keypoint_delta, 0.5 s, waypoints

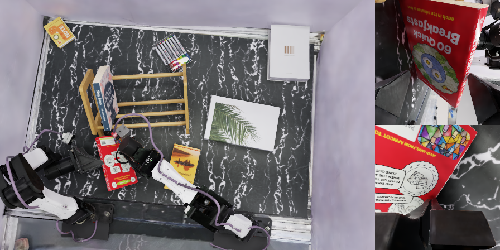R -227 1208 26, -57 81 16, 66 34 67, 0. L -325 1158 12, 91 11 40, 11 -99 0, 90. Camera 1231, 0 99 13, 100 0 0

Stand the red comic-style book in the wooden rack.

R516498504509506507517506513 L500493497499496499507496491
